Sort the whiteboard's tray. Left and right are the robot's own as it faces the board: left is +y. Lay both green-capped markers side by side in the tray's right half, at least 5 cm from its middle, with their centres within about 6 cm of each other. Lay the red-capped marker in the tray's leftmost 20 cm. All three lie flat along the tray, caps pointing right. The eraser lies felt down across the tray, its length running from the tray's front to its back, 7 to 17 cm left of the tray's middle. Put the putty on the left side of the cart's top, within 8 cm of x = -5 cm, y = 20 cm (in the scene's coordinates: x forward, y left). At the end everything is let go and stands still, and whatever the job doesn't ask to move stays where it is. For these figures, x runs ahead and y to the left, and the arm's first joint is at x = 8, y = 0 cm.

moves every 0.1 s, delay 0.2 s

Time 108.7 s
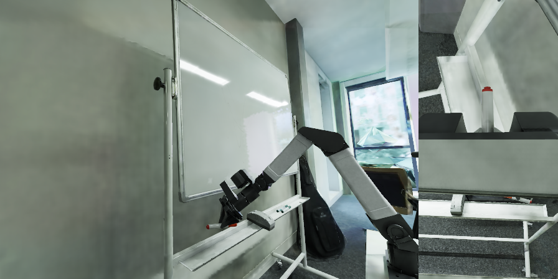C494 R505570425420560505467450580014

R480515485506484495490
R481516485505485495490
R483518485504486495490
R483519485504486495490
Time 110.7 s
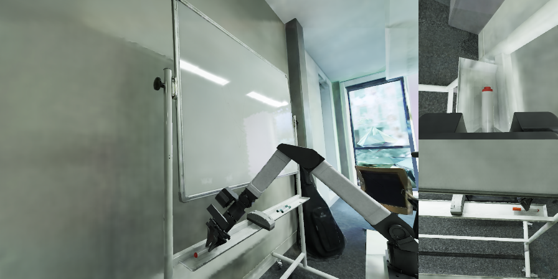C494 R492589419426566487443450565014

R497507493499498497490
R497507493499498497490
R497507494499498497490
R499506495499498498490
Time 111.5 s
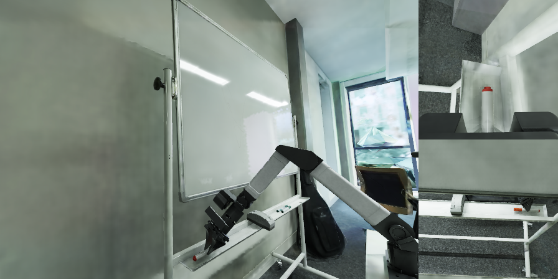C494 R491591417428568485441452565014

hold
hold
R499498501
R499498501
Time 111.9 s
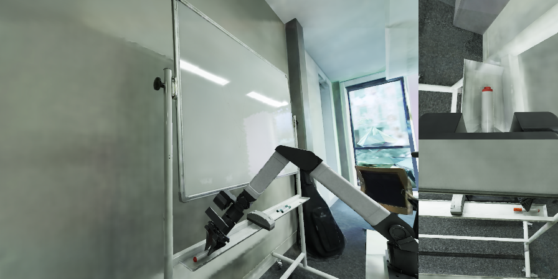C494 R492591417428568485441452565014

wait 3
R499499501501500500516
R500499501501500500516
R500499501500500500515
hold
R502502499
R502502499
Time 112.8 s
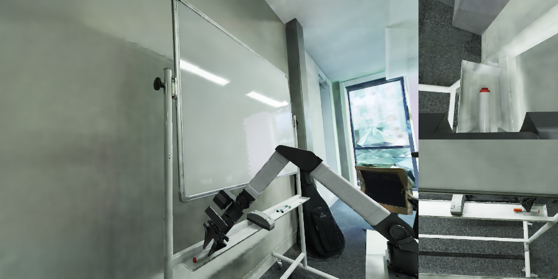C494 R491590417428568485441451564029

R502502499
R502502499
R505493498501500500500
R508484496502500502500
R513476495503500502500
R516468493503500502500
R520458493503500502500
R522450493502500502500
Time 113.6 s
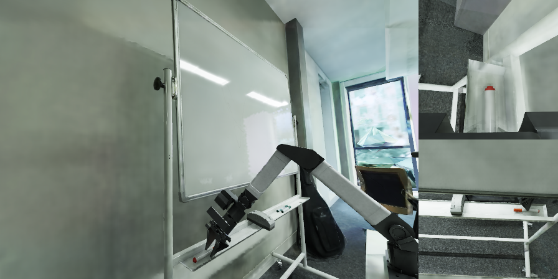C494 R494590416429568484440452564029

R527446492501500501500
R530446492
R528455493
R525465494500500500500
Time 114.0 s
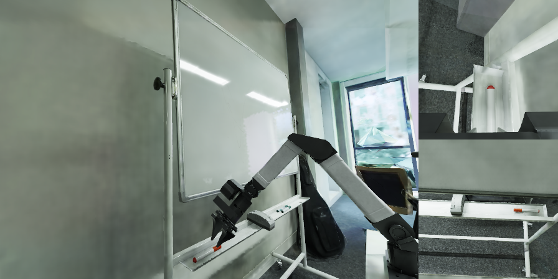C494 R500578413429568484440452564029

R518479498
R514490500
R511494500
R509493500
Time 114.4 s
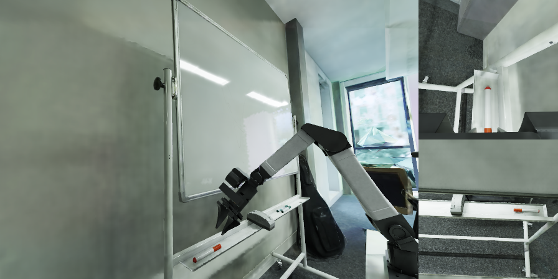C494 R504569411428568484440452564029

R508492501
R507491502
R505490502
R502490502
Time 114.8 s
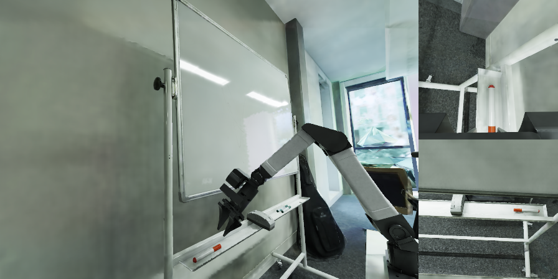C494 R506570410430569483439453564029

R500494501
hold
R500502500
R500502500
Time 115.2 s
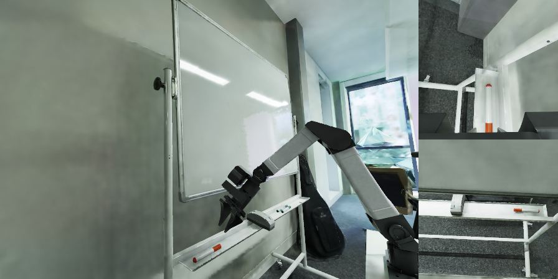C494 R507567411428568484440451564029

hold
hold
hold
hold
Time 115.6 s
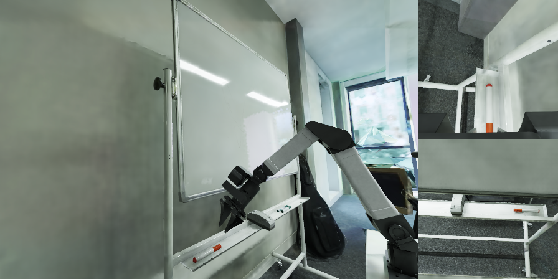C494 R507567411428568484440452564029

hold
hold
hold
hold
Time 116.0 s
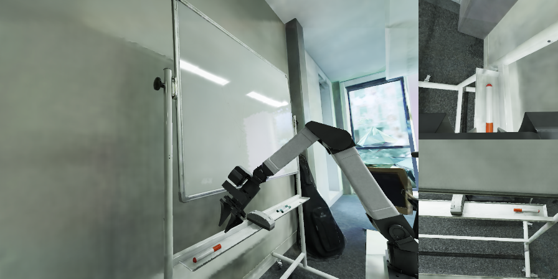C494 R507567411428568484440452564029

hold
hold
hold
hold
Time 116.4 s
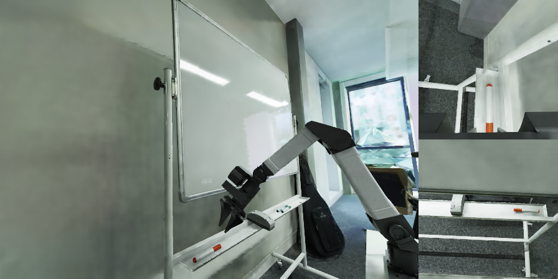C494 R507567411428568484440452564029

done
